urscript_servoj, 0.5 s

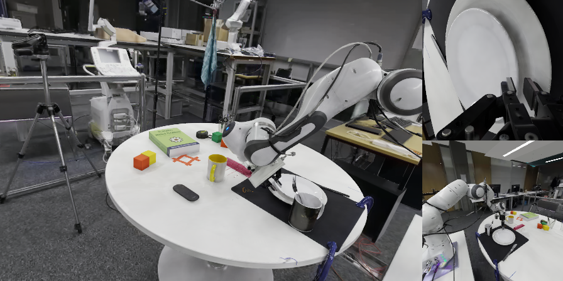R joints 14 56 4 -79 -32 96 61, 580 43 40, -36 -61 -70, 35 61 -71, 17. Camera 172 851 560, 66 -65 -38, -66 -74 11
servoj([0.2399, 0.9724, 0.0673, -1.3853, -0.5581, 1.6818, 1.0714])
rq_move(203)

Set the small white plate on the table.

servoj([0.2325, 0.9618, 0.0601, -1.4225, -0.5620, 1.7143, 1.0769])
rq_move(202)
